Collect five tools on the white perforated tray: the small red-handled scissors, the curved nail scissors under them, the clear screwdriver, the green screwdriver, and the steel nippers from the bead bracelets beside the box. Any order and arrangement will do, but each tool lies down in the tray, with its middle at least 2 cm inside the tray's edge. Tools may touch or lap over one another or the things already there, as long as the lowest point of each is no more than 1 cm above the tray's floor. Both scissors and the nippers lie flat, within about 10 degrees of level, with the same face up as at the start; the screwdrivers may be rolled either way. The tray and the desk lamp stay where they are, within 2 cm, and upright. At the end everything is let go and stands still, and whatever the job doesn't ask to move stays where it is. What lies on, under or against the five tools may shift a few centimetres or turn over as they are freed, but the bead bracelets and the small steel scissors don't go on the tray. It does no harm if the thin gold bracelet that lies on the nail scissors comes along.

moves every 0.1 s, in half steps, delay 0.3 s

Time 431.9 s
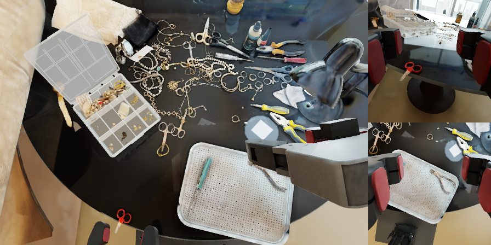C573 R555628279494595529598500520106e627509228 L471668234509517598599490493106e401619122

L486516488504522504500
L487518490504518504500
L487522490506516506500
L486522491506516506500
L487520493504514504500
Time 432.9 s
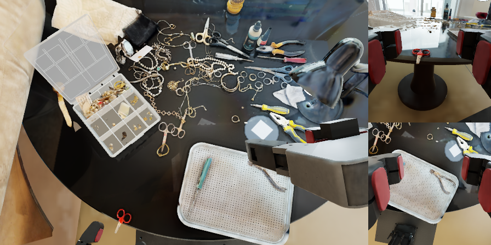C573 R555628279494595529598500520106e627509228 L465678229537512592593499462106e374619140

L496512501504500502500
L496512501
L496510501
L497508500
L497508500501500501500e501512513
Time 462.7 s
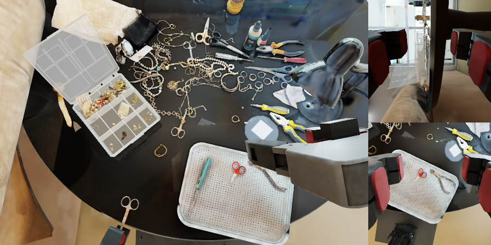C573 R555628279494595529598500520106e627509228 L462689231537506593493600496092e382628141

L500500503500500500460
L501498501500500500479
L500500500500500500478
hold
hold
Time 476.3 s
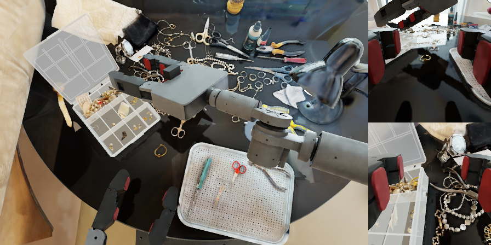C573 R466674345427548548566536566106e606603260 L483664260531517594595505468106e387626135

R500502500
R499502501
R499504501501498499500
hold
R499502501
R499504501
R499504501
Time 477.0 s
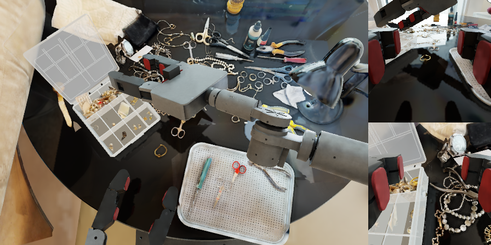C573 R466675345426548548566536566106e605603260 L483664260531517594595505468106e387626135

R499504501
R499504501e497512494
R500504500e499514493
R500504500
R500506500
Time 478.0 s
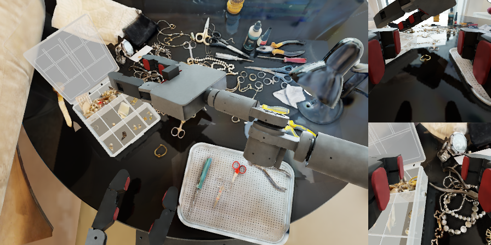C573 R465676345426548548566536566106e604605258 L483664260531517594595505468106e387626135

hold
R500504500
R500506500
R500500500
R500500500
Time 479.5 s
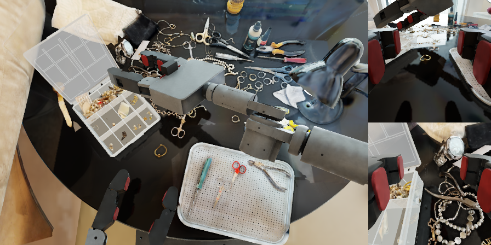C573 R464677350426547548566535567106e599599258 L483664260531517594595505468106e387626135

R508484506507498499500
R514494512513498496500e527534499
R518502513511498495500
R518506513510498496500
R513500510509498497500
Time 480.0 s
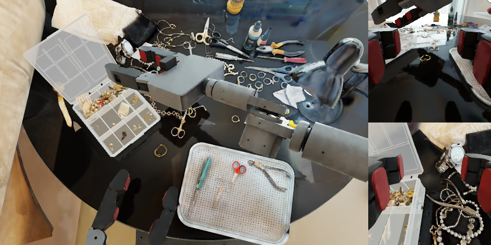C573 R464674351426546548565533568106e598597259 L483664260531517594595505468106e387626135

R511500509509498497500
R510500507509498497500
R507500504
R507500504506498497500
R507500504509498497500
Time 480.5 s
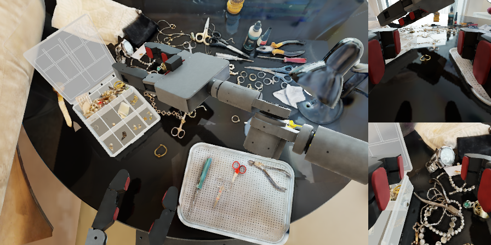C573 R468674354427545551565525572106e602603258 L483664260531517594595505468106e387626135

R506502506509498497500e507526490
R506502506509498497500
R507502504507500499500
R507502504506500497500
R506502503506498497500e503502500
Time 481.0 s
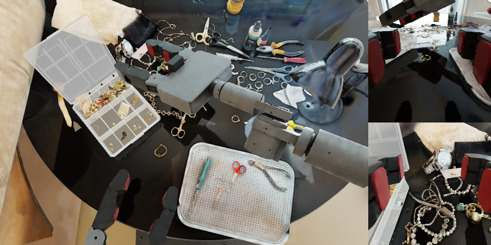C573 R469674355426543552564519574106e604607257 L483664260531517594595505468106e387626135

R503500503
R503498503504498499500
R504500504506498497500
R504502504
R501494501517496495500e505542479
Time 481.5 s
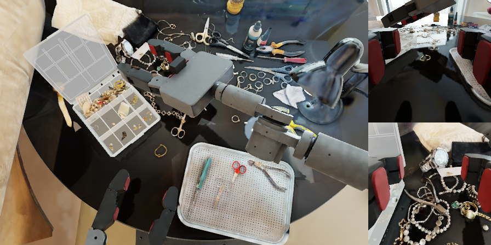C573 R471675355427542554564515575106e605610256 L483664260531517594595505468106e387626135

R503488500530494491500e506566463
R508498503517498495500
R501504499
hold
hold
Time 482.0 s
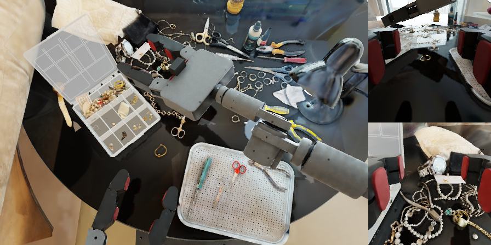C573 R471672356426536557562502579106e606617252 L483664260531517594595505468106e387626135

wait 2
R495500491486504505500
R488498481471506511500
R488502479472506508500
R488502476476506507500
R488502476479506507500
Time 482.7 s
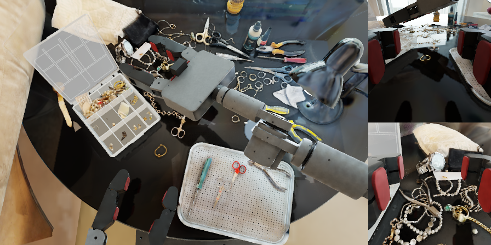C573 R472673356427538557563504578106e607618252 L483664260531517594595505468106e387626135

R493502484487504504500
R493504484483504505500
R489506480473506509500
R492504486480506508500
R496508490494502503500
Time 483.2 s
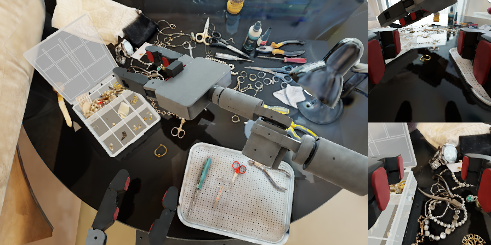C573 R468674349427545551566526571106e606613255 L483664260531517594595505468106e387626135

R499514493
R499514496
R499512499
R499508499
R500506500
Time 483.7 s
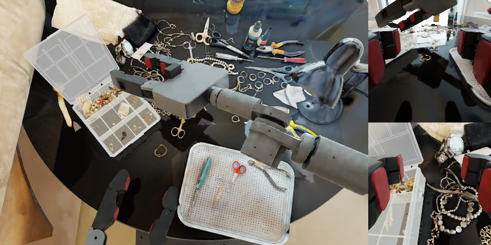C573 R467675346426547548566535566106e605612255 L483664260531517594595505468106e387626135

R500506503
R501504504
R501502507
R503502511
R503502511
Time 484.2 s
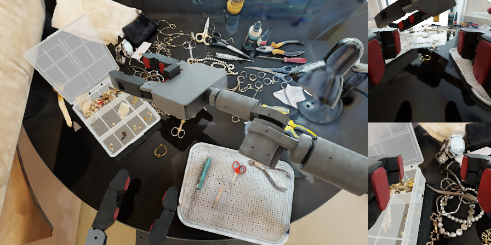C573 R466676347426546549565534567106e604612255 L483664260531517594595505468106e387626135

R501502510
R498488504
R499474499
R507482507504500499500
R512498513510498496500
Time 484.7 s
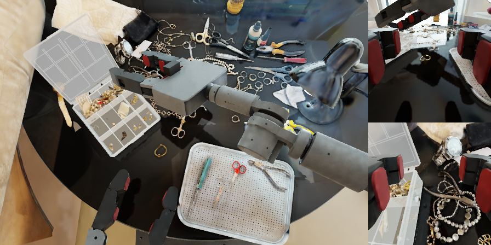C573 R466676349426546548566535567106e603609256 L483664260531517594595505468106e387626135

R512500513510498496500
R510500510509498497500
R510500510509498497500
R508500509509498497500
R508500509507498499500
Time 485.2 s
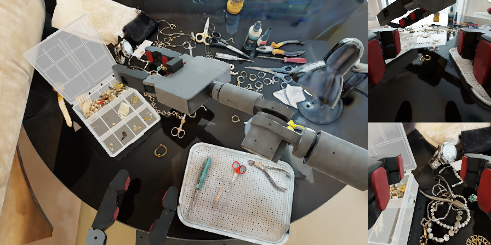C573 R468674351427546550566531569106e605609256 L483664260531517594595505468106e387626135

R506500506
R506500506506500497500
R506500506507498496500
R506502506509498497500e504502502
R504500504507498499500
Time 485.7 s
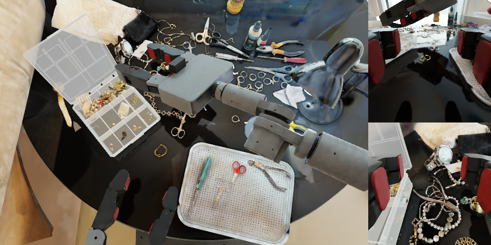C573 R470674353427544552565524572106e606611256 L483664260531517594595505468106e387626135

R504500504506498497500
R504500504506500497500
R503502503506500497500
R504502504504498499500
R504500504504498499500
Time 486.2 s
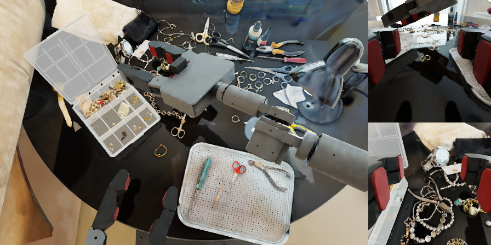C573 R471674354427542553565518574106e607612256 L483664260531517594595505468106e387626135

R503500503504500499500e502514493
R501500501504500499500
R503496503516496496500
R503492503528494492500
R503496500519496493500
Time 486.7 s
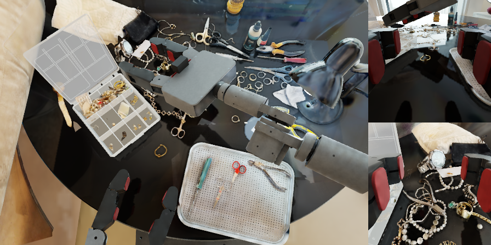C573 R472673356427541555564514575106e607613255 L483664260531517594595505468106e387626135

R503504497
hold
hold
hold
hold
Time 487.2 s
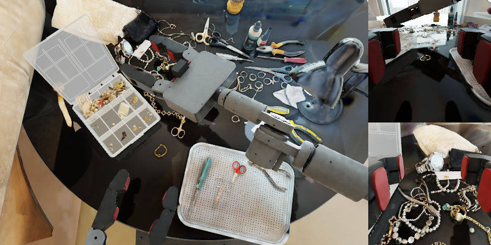C573 R473673356427536558562501578106e608620251 L483664260531517594595505468106e387626135

R499506499500500500464
R499510499500500500464
R497510500500500500484
R497512500500500500481
R493516498500500500481
R490520498500500500480
R489522500500500500510
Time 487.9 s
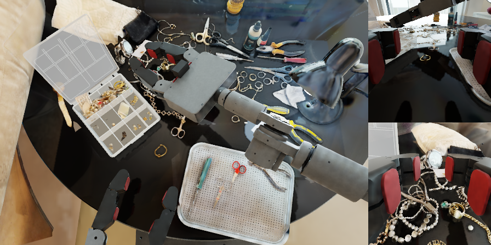C573 R473675356427537558563501578051e607620251 L483664260531517594595505468106e387626135

R487524498
R490516498
R492514497
R493520498
R494516500
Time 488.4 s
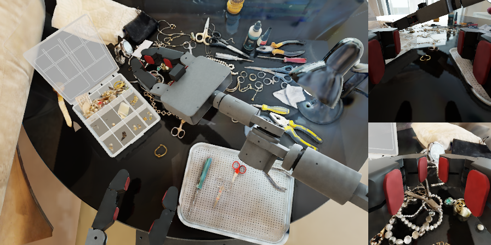C573 R471681356427537558563501578026e601620249 L483664260531517594595505468106e387626135

R496508498501500501505
R500506500
R501504501500500500496
R504504504500500500481
R504504504
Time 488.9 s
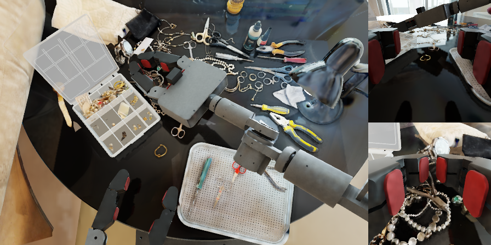C573 R469684356427536558563501578023e596619247 L483664260531517594595505468106e387626135

hold
Re500490506
R503492500e515498510
R506482500
R507474499
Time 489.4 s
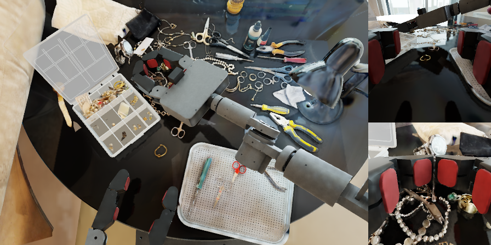C573 R470685357427536558563501578002e595618247 L483664260531517594595505468106e387626135

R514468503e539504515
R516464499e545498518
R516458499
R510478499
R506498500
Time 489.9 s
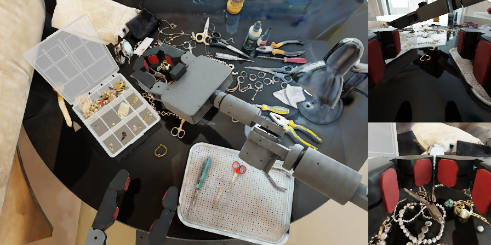C573 R472678357427536558563503577002e603620249 L483664260531517594595505468106e387626135

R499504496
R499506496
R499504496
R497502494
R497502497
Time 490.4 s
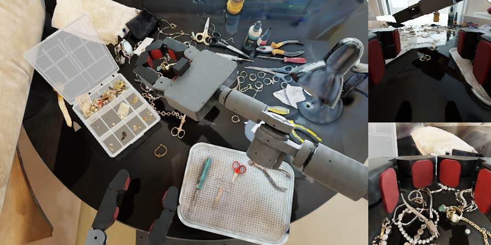C573 R474673357427535559563502578002e608620251 L483664260531517594595505468106e387626135

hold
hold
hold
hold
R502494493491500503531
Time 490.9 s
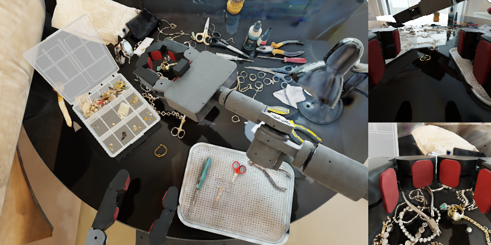C573 R473674357427536558563502578002e608619252 L483664260531517594595505468106e387626135

R503490486483502505531
R505490482480504505540
R505488479483504505527
R506490475484504504526e517512498
R506494483489504503500e510514493
R505496482490504504540
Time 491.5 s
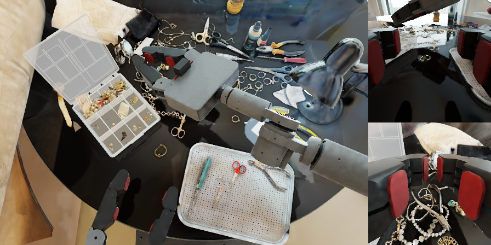C573 R473671353426540555563512576050e612616255 L483664260531517594595505468106e387626135

R505498476487502504531
R508498476487502504512
R505496476489502503500e511510495
R503496480491502503500
R505502482491502503520
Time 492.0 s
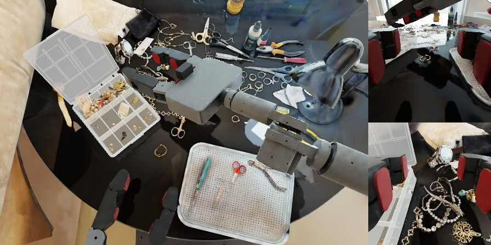C573 R475670347426543552565523573096e616618254 L483664260531517594595505468106e387626135

R505502485491502503509
R505504485491502503500
R503502486493502501500
R503502489494502503500
R500502489494502503500
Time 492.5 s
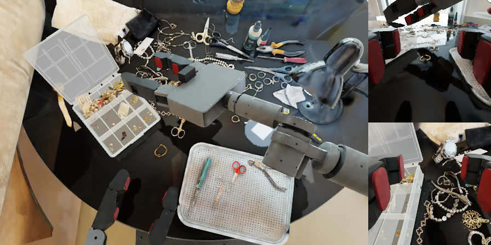C573 R476669342426546550565530570106e618619254 L483664260531517594595505468106e387626135

R502502490
R502500490496500501500
R502502496
R503504497
R500502494
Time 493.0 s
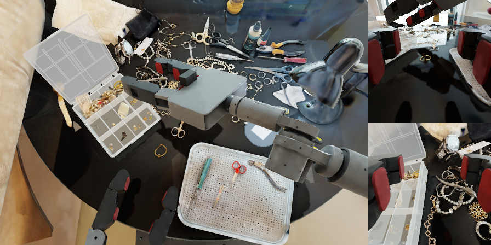C573 R476669339426547548566535567106e619620253 L483664260531517594595505468106e387626135

R500504494
R502506496
R502504496
R500502497
R500502497
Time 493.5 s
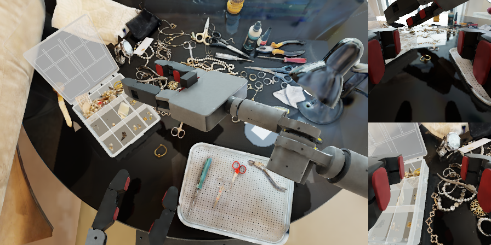C573 R476670337426547548565536567106e620621253 L483664260531517594595505468106e387626135

R502504496
R502504496
R500502497
R500502497
R500502497e496512490
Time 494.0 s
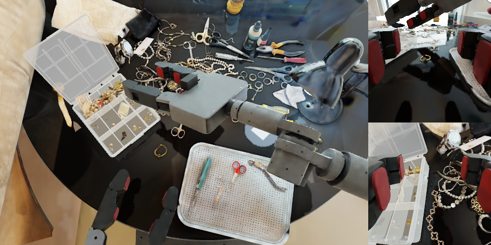C573 R477671336426547548565536567106e620622252 L483664260531517594595505468106e387626135

R500504497e496514490
R500504494
R500500497
R500498500
hold
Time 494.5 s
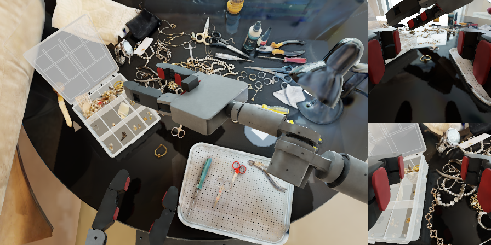C573 R477672336426547548566536566106e620624250 L483664260531517594595505468106e387626135

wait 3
R501502501
R500502500
R501504499
R501506499
R500506500
R500504500
R500504500e495510491
R500504500e493510490
R499506499
